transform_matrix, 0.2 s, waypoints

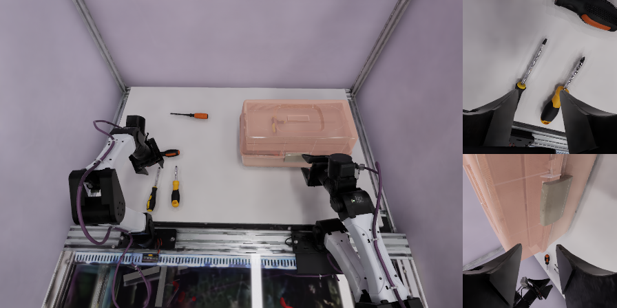R 224 -241 193, 81 6 -58, -58 -5 -82, 46. L 252 316 84, 23 3 -97, 48 -87 8, 57. Camera -205 -8 944, 52 2 -85, 3 -100 -1
right matrix: 0.083 -0.575 0.814 0.224 -0.997 -0.055 0.062 -0.241 0.009 -0.816 -0.578 0.193; gripper: 0.046
left matrix: 0.847 0.477 0.234 0.252 0.483 -0.875 0.035 0.316 0.221 0.084 -0.972 0.084; gripper: 0.057

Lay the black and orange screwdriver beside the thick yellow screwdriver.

right matrix: 0.090 -0.580 0.810 0.224 -0.996 -0.058 0.069 -0.241 0.006 -0.813 -0.583 0.193
left matrix: 0.599 0.789 0.135 0.282 0.787 -0.612 0.079 0.317 0.145 0.059 -0.988 0.084
